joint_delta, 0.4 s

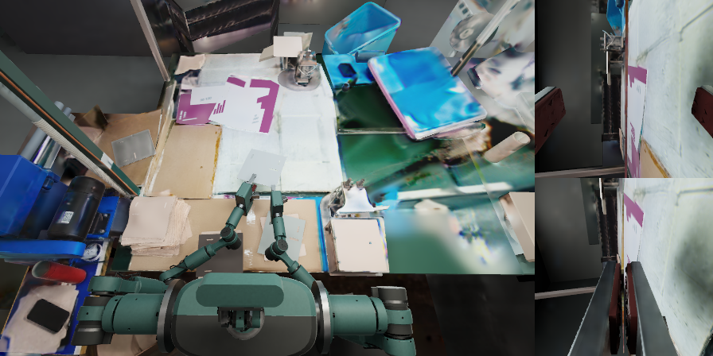R joints 98 -114 47 79 -72 -45 -28, 498 -83 161, 97 10 -20, -20 -1 -98, 2. L joints -90 -104 149 -87 71 41 21, 533 5 152, 92 -36 -17, -19 -2 -98, 72. Camera 18 -36 1186, 46 -2 -89, 1 -100 2

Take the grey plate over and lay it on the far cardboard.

R500500500500500500500498 L500500500500500500500428
